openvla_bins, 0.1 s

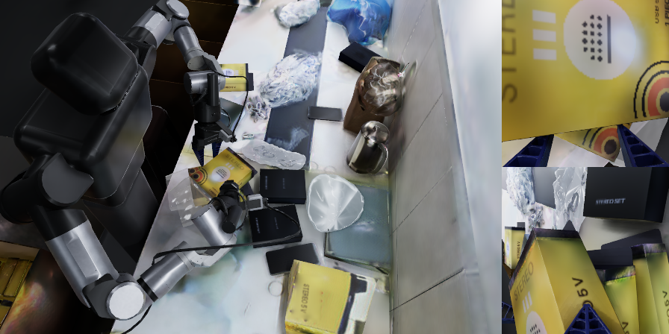R -49 75 1155, 22 -33 92, 10 94 31, 0. L -147 -18 1211, 2 92 40, -64 32 -70, 57. Camera 1159, 0 -55 -84

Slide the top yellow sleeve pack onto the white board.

128 127 127 128 128 128 0 128 127 127 128 128 128 144
